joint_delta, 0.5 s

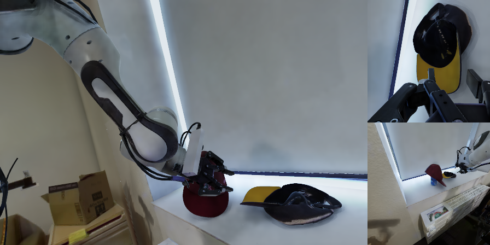R joints -24 10 8 -138 -134 154 33, 551 -189 154, 62 -51 -60, -70 -1 -71, 46. Camera 40 -469 362, 79 61 1, 59 -76 -26

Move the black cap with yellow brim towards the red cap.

R501485498488527508475499
